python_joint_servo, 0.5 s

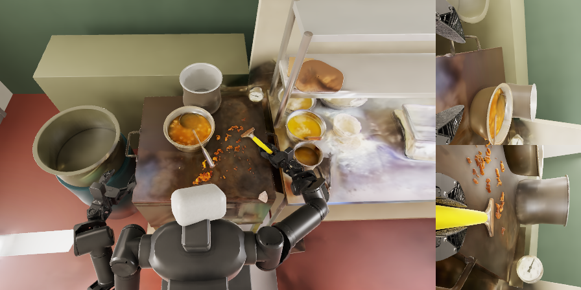R joints 107 -125 -52 -62 -100 -44 28, 612 -342 17, 79 56 -24, 58 -82 0, 31. L joints 23 11 55 -160 35 64 -34, 378 344 216, 94 -24 -26, -25 -97 -1, 92. Camera -158 -45 1301, 52 -3 -85, -3 -100 1
right.servo_j([1.873, -2.178, -0.909, -1.082, -1.739, -0.767, 0.484])
right.gripper.move(0.031)
left.servo_j([0.408, 0.187, 0.953, -2.800, 0.610, 1.115, -0.586])
left.gripper.move(0.092)

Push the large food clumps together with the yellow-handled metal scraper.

right.servo_j([1.795, -2.124, -0.896, -1.168, -1.688, -0.712, 0.449])
right.gripper.move(0.024)
